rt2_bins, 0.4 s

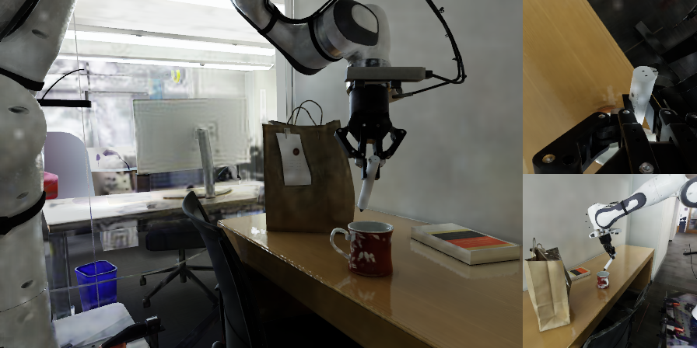R 583 -85 218, -27 -24 -93, -74 68 4, 19. Camera 34 -491 297, 58 80 -12, 81 -59 -3

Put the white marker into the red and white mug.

0 128 128 128 128 128 127 255
